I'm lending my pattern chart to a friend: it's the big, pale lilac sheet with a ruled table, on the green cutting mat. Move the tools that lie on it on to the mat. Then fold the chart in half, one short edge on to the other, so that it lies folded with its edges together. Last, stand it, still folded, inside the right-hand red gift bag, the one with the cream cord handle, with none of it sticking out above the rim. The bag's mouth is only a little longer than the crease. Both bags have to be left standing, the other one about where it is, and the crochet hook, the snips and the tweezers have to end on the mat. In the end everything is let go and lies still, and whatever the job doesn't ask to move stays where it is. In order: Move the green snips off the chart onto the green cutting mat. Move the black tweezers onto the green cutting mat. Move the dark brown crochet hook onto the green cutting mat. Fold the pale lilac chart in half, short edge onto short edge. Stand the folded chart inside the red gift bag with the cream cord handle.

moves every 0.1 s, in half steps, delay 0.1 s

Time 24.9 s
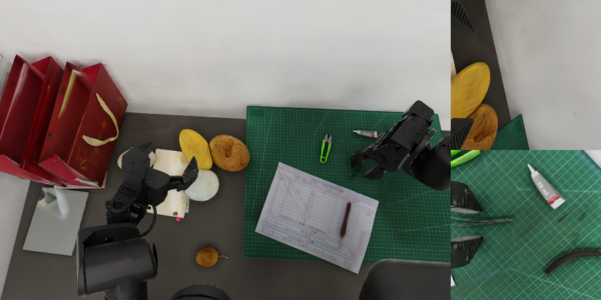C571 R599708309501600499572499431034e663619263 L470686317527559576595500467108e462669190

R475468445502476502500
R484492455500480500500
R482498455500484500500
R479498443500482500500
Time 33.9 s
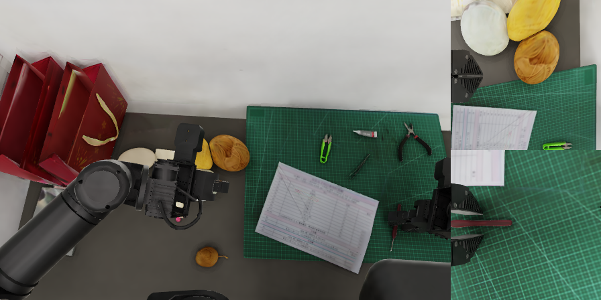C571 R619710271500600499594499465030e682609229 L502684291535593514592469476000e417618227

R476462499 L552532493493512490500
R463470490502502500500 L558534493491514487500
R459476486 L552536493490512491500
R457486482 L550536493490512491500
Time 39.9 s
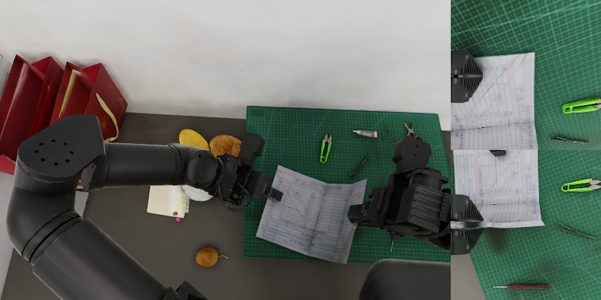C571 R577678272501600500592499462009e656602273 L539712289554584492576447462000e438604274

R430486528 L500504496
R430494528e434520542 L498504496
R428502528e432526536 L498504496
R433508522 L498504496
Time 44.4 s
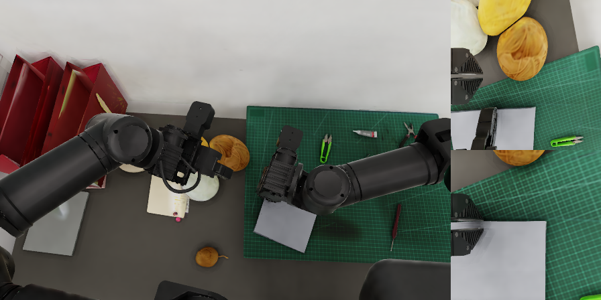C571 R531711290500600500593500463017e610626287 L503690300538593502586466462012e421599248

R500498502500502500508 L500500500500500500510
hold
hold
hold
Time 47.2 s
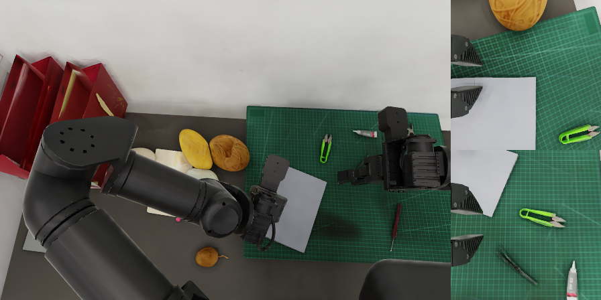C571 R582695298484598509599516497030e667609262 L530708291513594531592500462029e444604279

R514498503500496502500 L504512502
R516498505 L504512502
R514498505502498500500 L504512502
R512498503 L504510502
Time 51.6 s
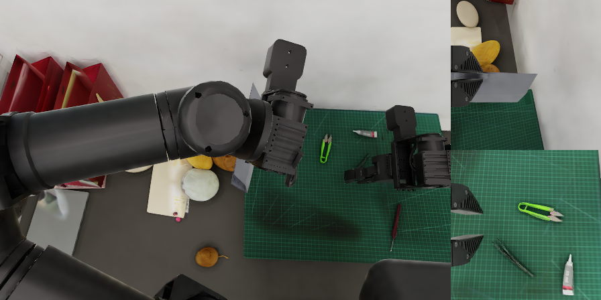C571 R585695299483598509599517499030e669608259 L511640314486591538596522483009e437575263

L463482512498498502492
L447480513498500504492
L433474520500498506493e493438438
L457480514e520392433
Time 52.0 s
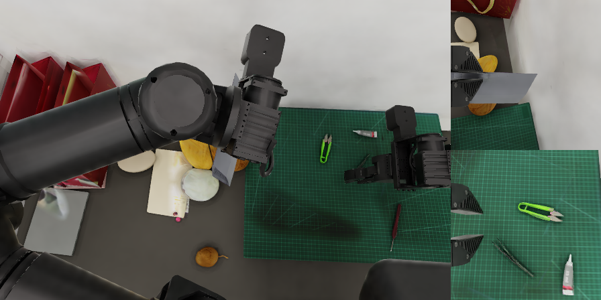C571 R585695299483598509599517499030e669608259 L502637317484591539595524482009e433579259

L441472517502494508493e513420441
L425470520502494508493
L425474520500498506492
L455484514e499484474
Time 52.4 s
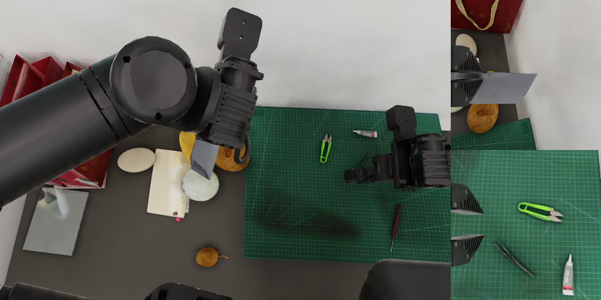C571 R585695299483598509599517499030e669608259 L491632320479590539594529483009e434567250

L457484514502498502492e506474472
L439476515502498506493
L427472520502498506492
L455482514e505482480
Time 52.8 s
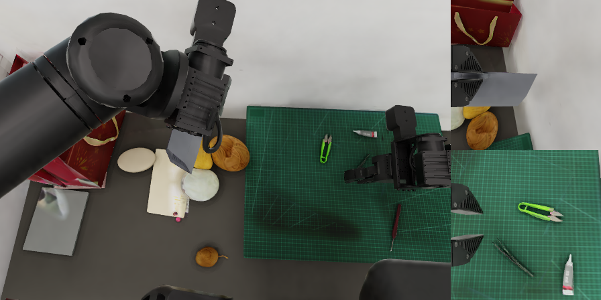C571 R585695299483598509599517499030e669608259 L480628323476589539593533483009e433564245

L457484512502498504492e511474477
L437478513502498508492
L427476518502498506492
L455486512e507486486
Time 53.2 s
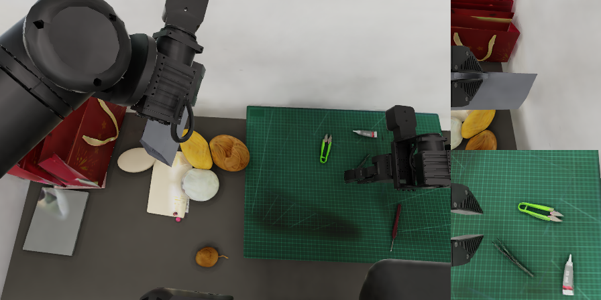C571 R585695299483598509599517499030e669608259 L470624326472587540591537484009e434562242

L457488510500498504492e509482486
L437482513502498508492
L425482516502498508492
L456490508e500494492
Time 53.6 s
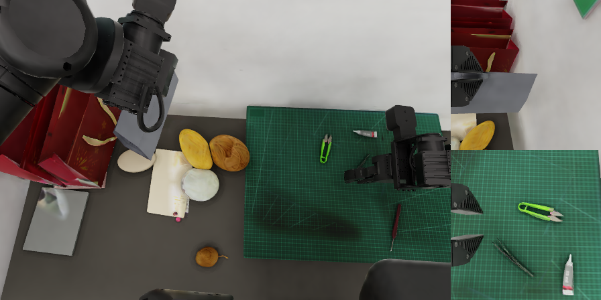C571 R585695299483598509599517499030e669608259 L459621328467585541590542484009e434561240

L458490508500496500492e503492490
L437488509500494500492
L425490512500492498492
L456494508
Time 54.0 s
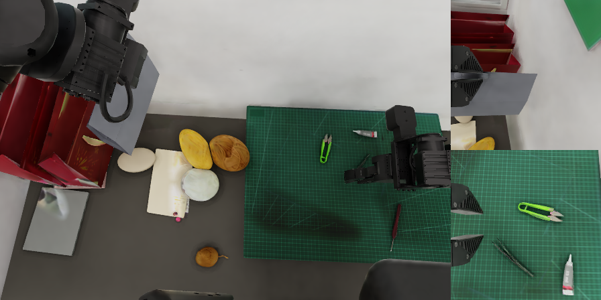C571 R585695299483598509599517499030e669608259 L447619330465585540589543487009e433562239

L456496506500496498492e498502498
L440496507498494498492e498502498
L425494508500490500492
L454498505500494498492
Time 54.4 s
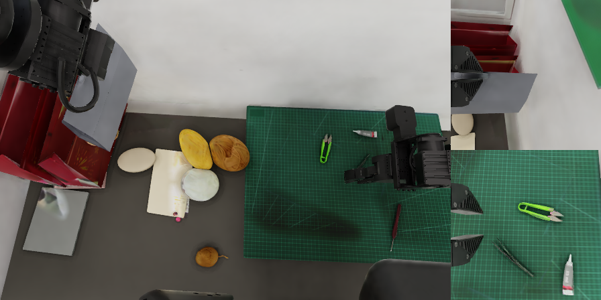C571 R585695299483598509599517499030e669608259 L436618332464585539590543490009e432563239

L458502504498496498492
L440500505500494498492e496506502
L434502506500492498492e496506498
L456500502
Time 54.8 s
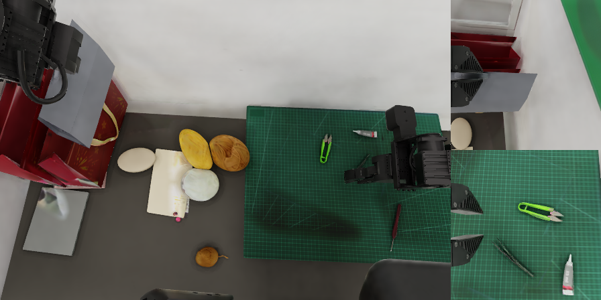C571 R585695299483598509599517499030e669608259 L425617333462585538590543494009e430566240

L466504500500496498492
L464504500500496498492
L466504502e504490496
L474502503498496498492e508484494
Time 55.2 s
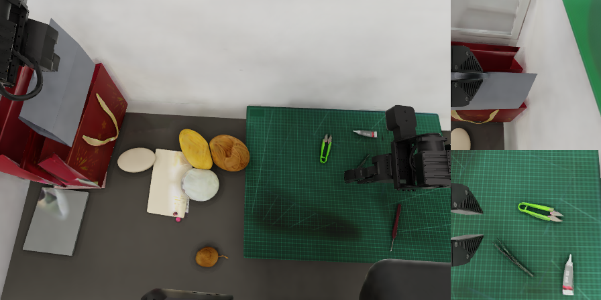C571 R585695299483598509599517499030e669608259 L417618334462585537590543496009e429567240

L478500499
L480502499
L486504499
L488504499500498498492e511480489
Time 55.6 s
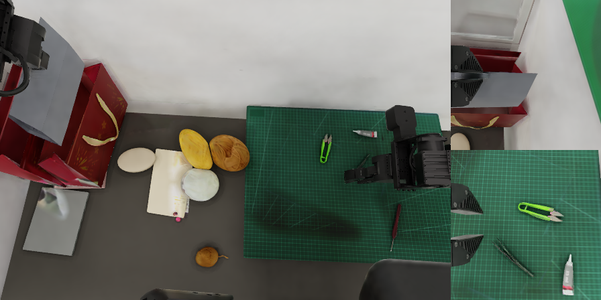C571 R585695299483598509599517499030e669608259 L412617334461585536590543497009e430566240

L488504499e515472485
L480500495
L484504495
L494502498
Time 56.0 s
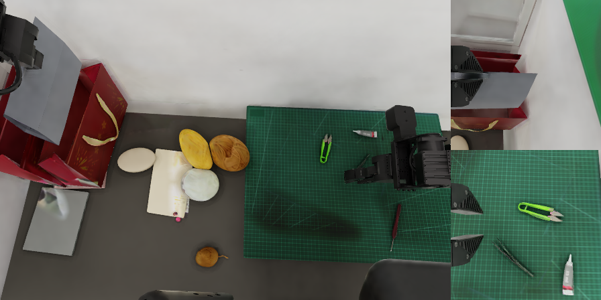C571 R585695299483598509599517499030e669608259 L410617334461585536590543498009e432563238

Le508486496
Le508486496
L498502496
L500504498
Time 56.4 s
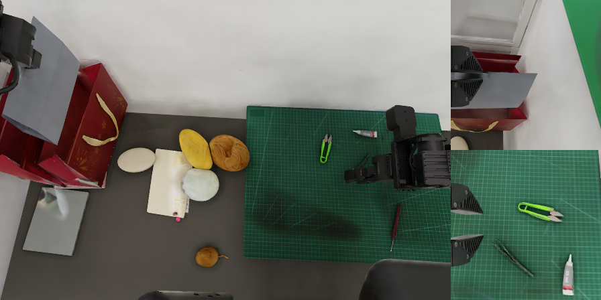C571 R585695299483598509599517499030e669608259 L410617334461585536591542498009e433561237

hold
hold
L494514498500502500492
L488526497500506500492
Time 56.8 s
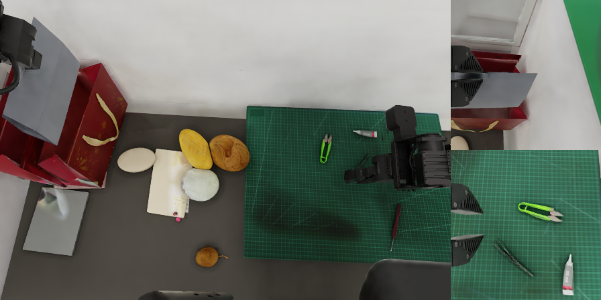C571 R585695299483598509599517499030e669608259 L409618334461585536591542498009e432562237

L494550498
L502566498e489510485
L502578498e493506488
L494550494
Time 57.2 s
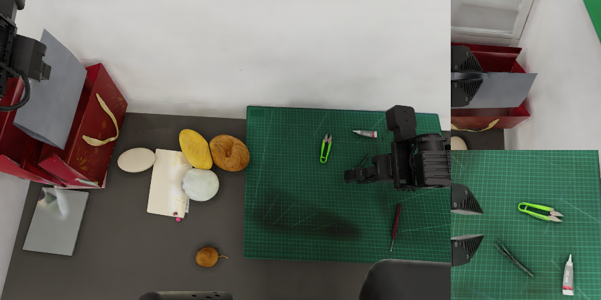C571 R585695299483598509599517499030e669608259 L409628335463585537591542496009e429566235

L498554494496500492492
L498562500497500488492
L496578498495500486492e486526503
L496550498499500490492e494510500
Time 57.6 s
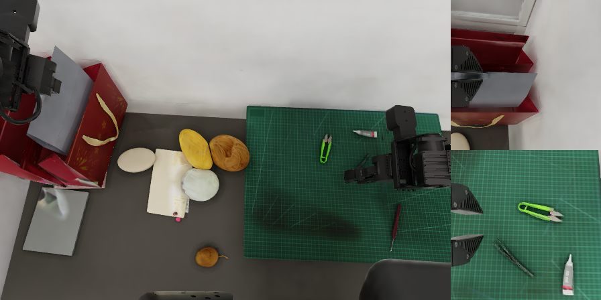C571 R585695299483598509599517499030e669608259 L408640334467588536593537495009e426570235

L494552496496500492492
L498562498497500490492
L496576496497500488492
L496552498499500490492
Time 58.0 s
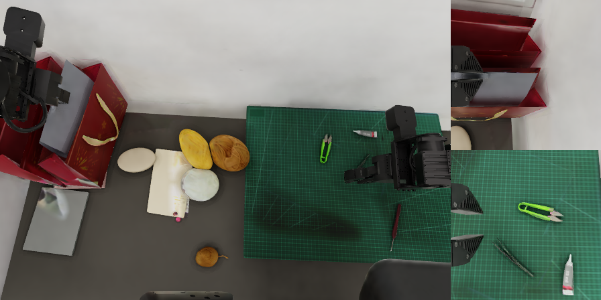C571 R585695299483598509599517499030e669608259 L408652334474590534595530494009e424574236

L498540498498498492492
L498536502498498494492
L498540498496500496492
L498532500498500496492
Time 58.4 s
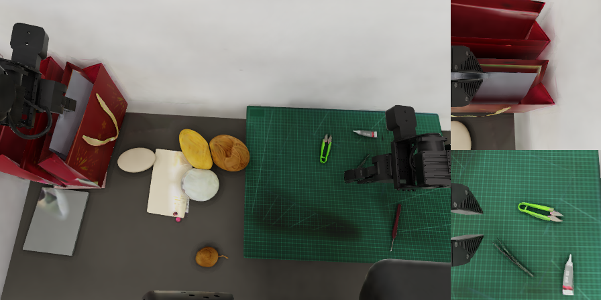C571 R585695299483598509599517499030e669608259 L408661333479592532597525494009e422579236

L498524500
L498520500498500498492
L498516500
L498512502500500498492
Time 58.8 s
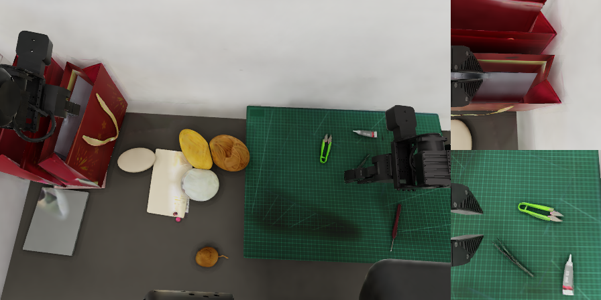C571 R585695299483598509599517499030e669608259 L408665333481593531597523493009e422581237

L498512502
L498514500500500498492
L498512500498500498492
L498508500
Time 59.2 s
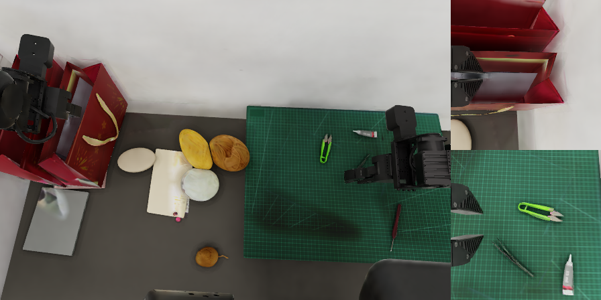C571 R585695299483598509599517499030e669608259 L408668333482593531597521493009e421583237

hold
L498496504
L498496502
L498496502
